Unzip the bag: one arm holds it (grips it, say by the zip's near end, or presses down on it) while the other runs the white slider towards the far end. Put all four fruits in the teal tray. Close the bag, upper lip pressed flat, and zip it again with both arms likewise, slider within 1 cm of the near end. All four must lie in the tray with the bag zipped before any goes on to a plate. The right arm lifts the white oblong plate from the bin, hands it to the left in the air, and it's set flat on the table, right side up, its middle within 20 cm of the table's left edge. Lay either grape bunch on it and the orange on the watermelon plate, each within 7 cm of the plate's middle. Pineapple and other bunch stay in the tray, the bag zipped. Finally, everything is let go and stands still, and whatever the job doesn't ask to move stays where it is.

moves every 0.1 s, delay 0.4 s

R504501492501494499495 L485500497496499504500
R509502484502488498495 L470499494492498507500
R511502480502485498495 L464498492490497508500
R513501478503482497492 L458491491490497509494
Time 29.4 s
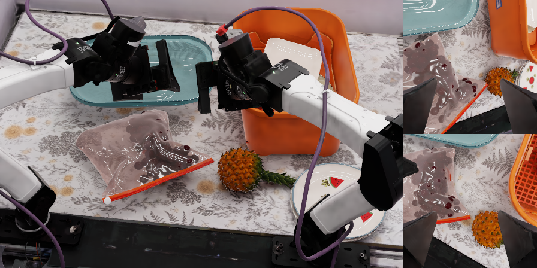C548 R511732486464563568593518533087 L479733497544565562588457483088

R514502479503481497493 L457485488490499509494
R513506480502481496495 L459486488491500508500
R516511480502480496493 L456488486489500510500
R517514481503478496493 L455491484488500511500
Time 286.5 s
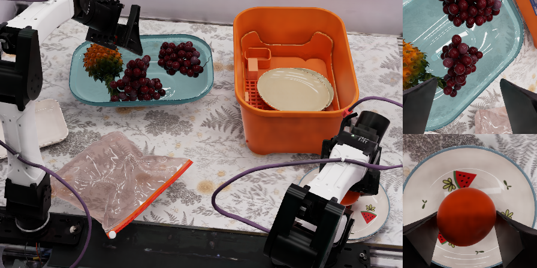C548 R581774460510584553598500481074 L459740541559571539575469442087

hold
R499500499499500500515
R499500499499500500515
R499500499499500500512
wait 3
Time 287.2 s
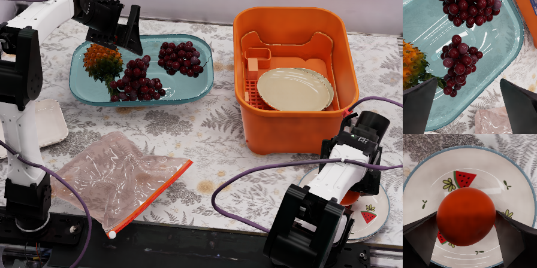C548 R581774460510585553598500481087 L459741541559571539575469442087

hold
hold
hold
hold
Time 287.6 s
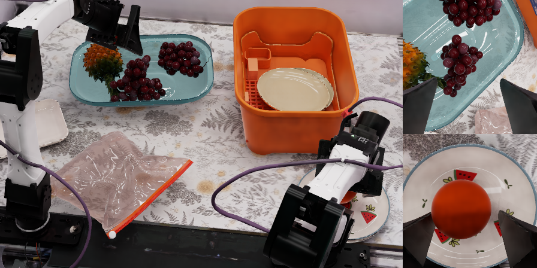C548 R581774460509585552598500481087 L459741541559571539575469442087

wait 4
R500487500 L500515503500500500488
R499474501 L500529507501499500488
R499472502 L500531507501499500491
R498461504 L500535505
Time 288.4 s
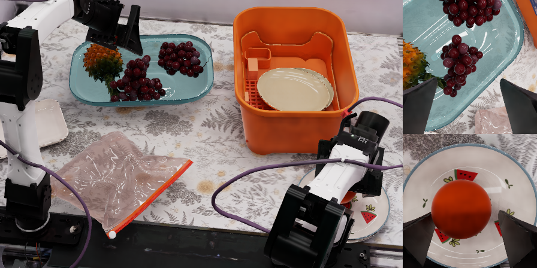C548 R580774460509585552598501481087 L459741542559571539575469442086

R496459502 L501530505
R496466500 L501521504
R494463502 L501520503
R491464500 L501520502
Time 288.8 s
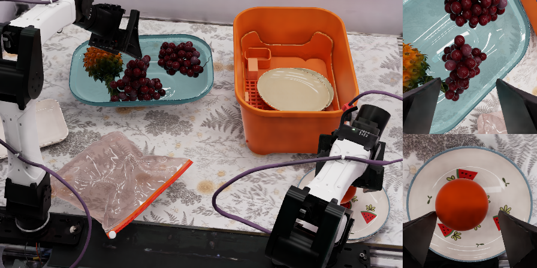C548 R580766460509585552598500482087 L459748543559571538575469442076

R489458501 L501522501
R493464502 L501521499
R495471500499503501500 L501519499
R495477498498503501500 L501517499
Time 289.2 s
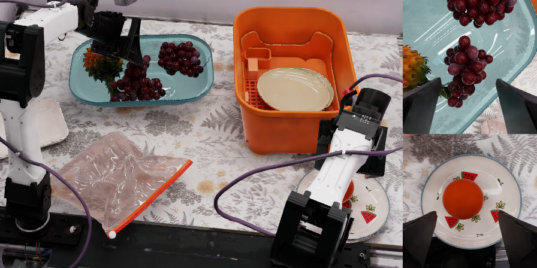C548 R578757461509584553599500483087 L460751544559570539575469442076

R495476499 L501516500
R496477501 L501516498
R498481501 L501515498
R499484500 L500514497
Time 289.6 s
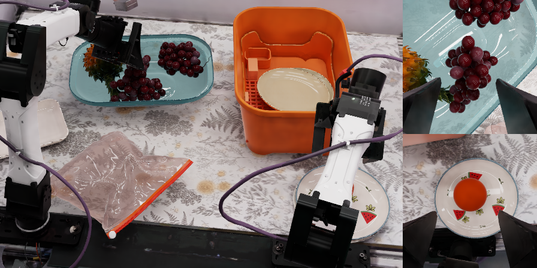C548 R575746462509585553599501483087 L460755544559570540576470442076

R499486501 L501513497
R499486501 L500513496
R499486502 L500513496
R499485502 L501513496
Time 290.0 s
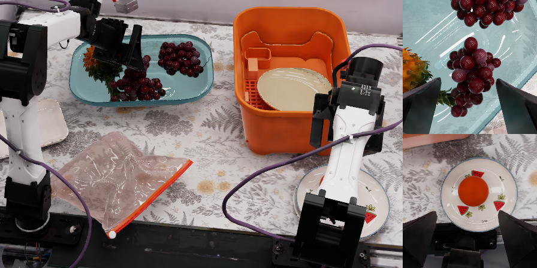C548 R574741463509585552598501482087 L460757545559570540576470442076

R500487502 L501512496
R501491502 L501512495
R502494501 L500511495
R502495502 L500510495498500500460
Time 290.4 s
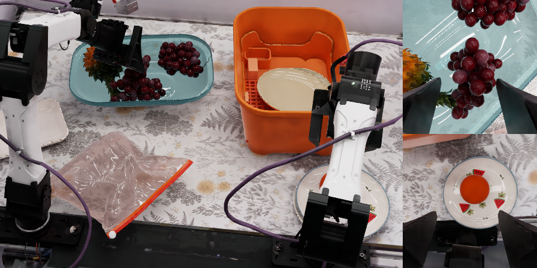C548 R573739463509585552598501482087 L460758545559570540576470442076

R502494502 L500510495498500500460
R502494502 L500510495498500500460
R502495502 L498511496498499502460
R501496502 L497510496498499502460
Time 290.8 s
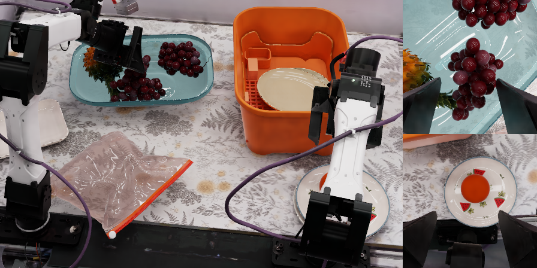C548 R573738463509585551598501482087 L460758545560569540575469442059

L498510496498499502460
L498510495
L498510495
L498510495
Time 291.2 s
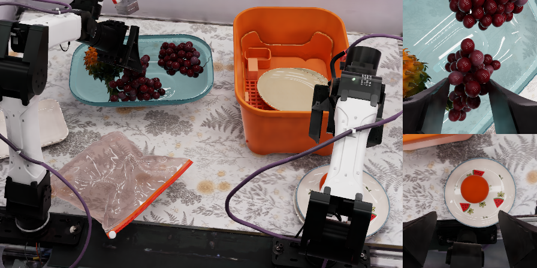C548 R573736463509585552598501482087 L461758545560569540575469441051

L498510495497500501490
L498510495497500501490
L498510495497500502490
L497510495497500502490
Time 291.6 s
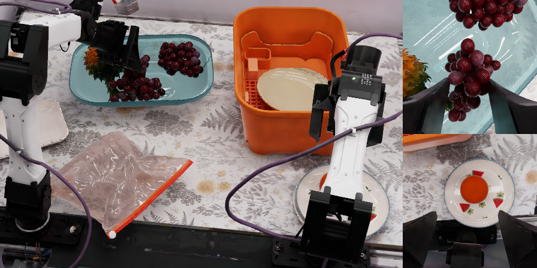C548 R574736463510585552598500481087 L461758545560569541575469441051

L497510495497500502490
L497510495497500502490
L497510495497500502490
L497510495497500502490
L497510495497500502490
L497510495497500502490
L498506497497500502520
L499502499497500502520
L500503500497500502521
L502502501498500501505
L504498502
L505498503
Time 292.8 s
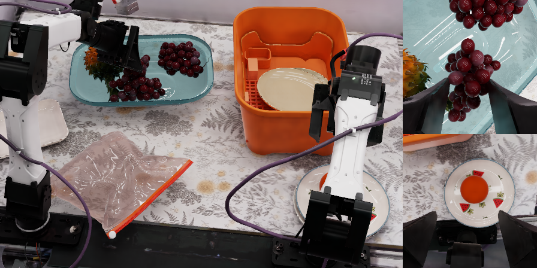C548 R574736463510585552598501481087 L460759545560569540575469442068

L505497503
L504496504
L503492504
L502490505
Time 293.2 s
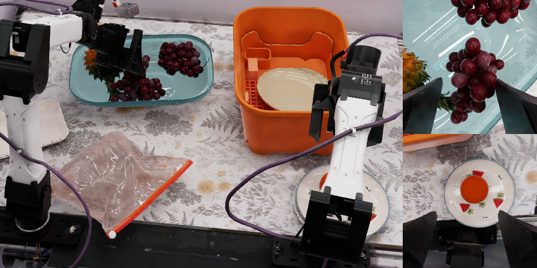C548 R574736463510585552598501481087 L461762545559571538575468442072

L502490505502500499460
L503490505502500499460
L501490505502500500460
L500492505502499500460
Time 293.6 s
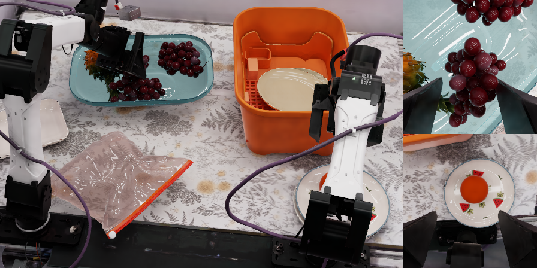C548 R574736463510585552598501481087 L461763545558572538576469443072

L500492505502499500460
L502493503502500499460
L503493503
L503493502502501498490
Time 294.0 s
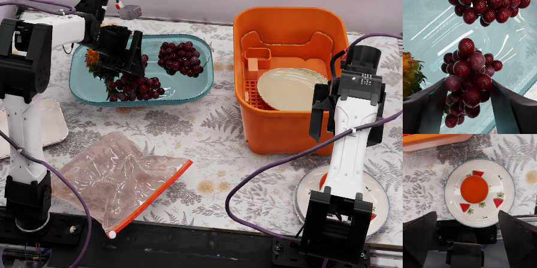C548 R574736463510585552598501481087 L461762545558572538576469443055

L503494501
L503495500
L503496500
L503496500
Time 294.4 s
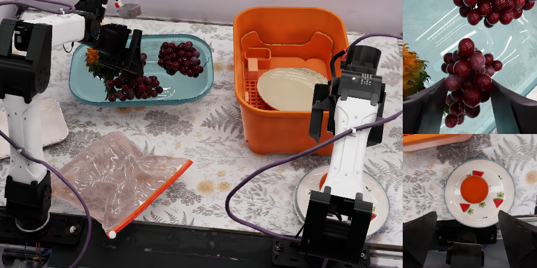C548 R574736463510585552598501481087 L461761546557572539577470443055

L503496500
L503496500
L503496500
L502497500
L502497500
L501498500
hold
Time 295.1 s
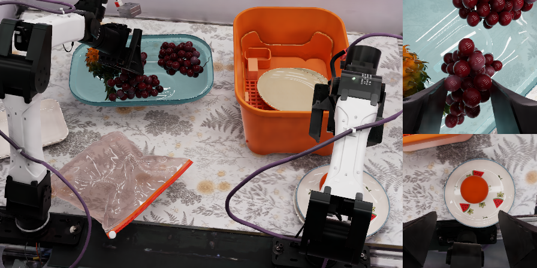C548 R574736463510585552598501481087 L461761546558572539576469443055

hold
hold
hold
hold
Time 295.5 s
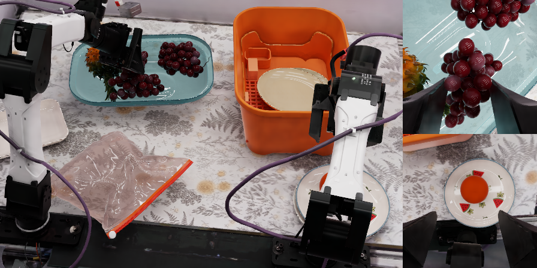C548 R574736463510585552598501481087 L461761546559571539576469442055

hold
L499489499
L500478499
L499467498
L499459498
L497449492
L494445485
L492443479495500501490
L490442476495500501490
L491462479494500501490
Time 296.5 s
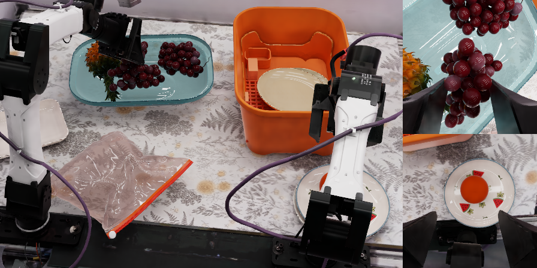C548 R574736463510585552598501481087 L462750548559569542575471441055

L492484482493500502490
L494503486492500502490
L494511490492500503490
L495508494494500502490
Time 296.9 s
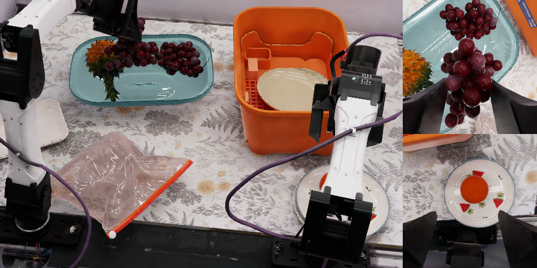C548 R574736463510585552598501481087 L461730545560566544575472440055

L496507496496500502490
L497505498497500501490
L498505501
L498504502
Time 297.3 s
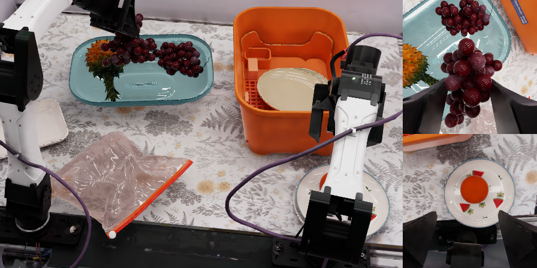C548 R574736463510585552598501481087 L461729542560569541575470441055

L499504503
L499504503
L499504502
L499503502
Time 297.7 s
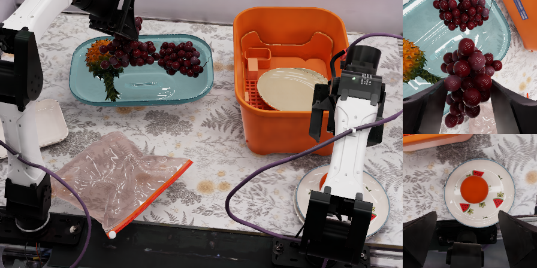C548 R574736463510585552598501481087 L460729541560570539575469441055

hold
hold
hold
hold
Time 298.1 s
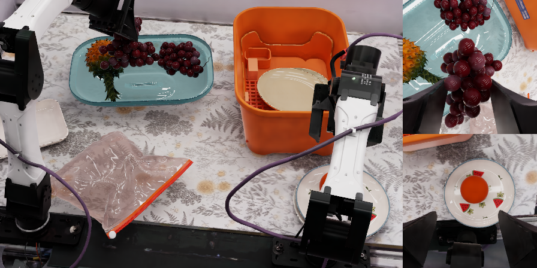C548 R574736463510585552598501481087 L460731541559571539575469442055

L479503491501495500490
L457507482502490500490
L436510473503486501490
L428503470506484501490
L432496474510485500490
L437500475510487500490
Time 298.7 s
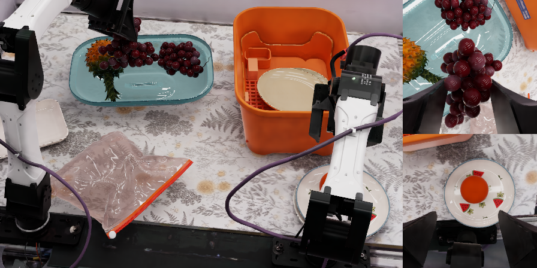C548 R574736463510585552598501481087 L453735538557572539578467447055

L440509475508487500490
L442514475507488501490
L440519473506490501490
L437521471506492501490
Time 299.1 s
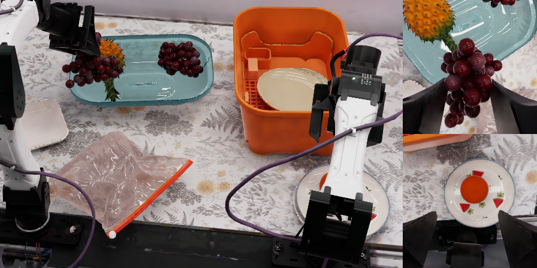C548 R574736463510585552598501481087 L429736529548570553587470462055

L437525471506494501490
L440528471505496501490
L450532473505498501490
L457535476505499501490
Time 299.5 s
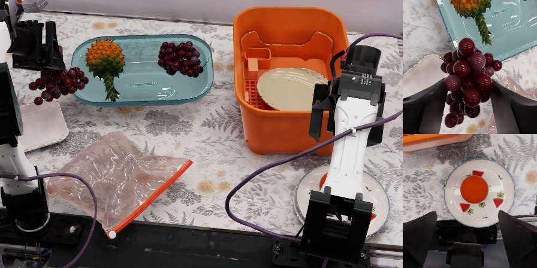C548 R574736463510585552598501481087 L407741521538568562592471476055

L476547484503502500490
L491557491502504499490
L503551497502505499490
L506540500503504500490
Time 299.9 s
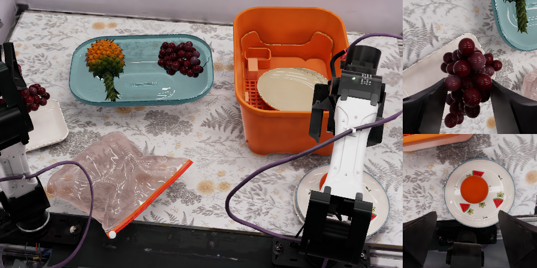C548 R574736463510585552598501481087 L388750513531566568595473484055

L504521503504503501490
L503510504504503501490
L504506502502502500528
L507506499501502498528
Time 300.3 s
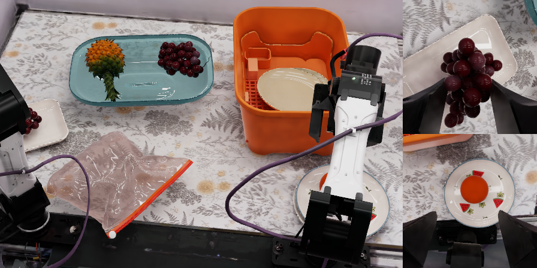C548 R574736463510585552598501481087 L387764511533567567594472482055

L508506497500502498527
L508507496499502497500
L508508495498501497500
L506507495498500498500
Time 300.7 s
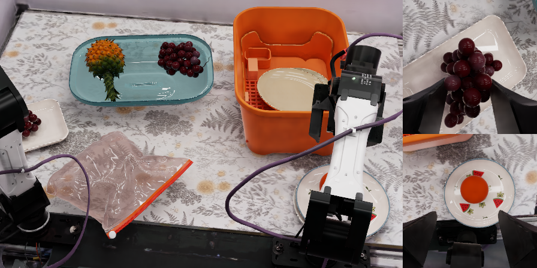C548 R574736463510585552598501481087 L385764513531565569595475480080

L505506495498500498500
L503503497
hold
hold
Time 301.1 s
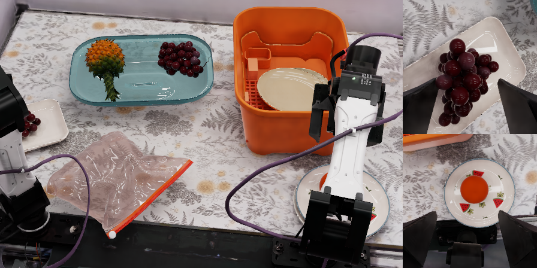C548 R574736463510585552598501481087 L386765512533564569594474479081

hold
L497497497499498499505
L492493495499495499505
L490486490499493499506
L488479487500491500500
L489468485500488501500
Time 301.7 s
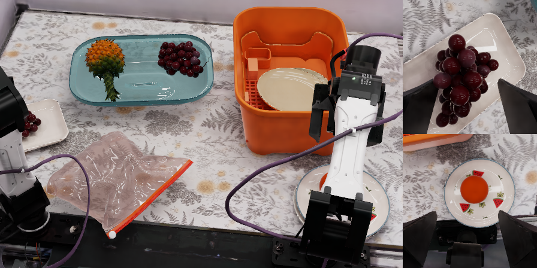C548 R574736463510585552598501481087 L387766511533565569594473480084

L491461484501487501500
L496453484499490505500
L499448485497492509500
L505441487495497515500
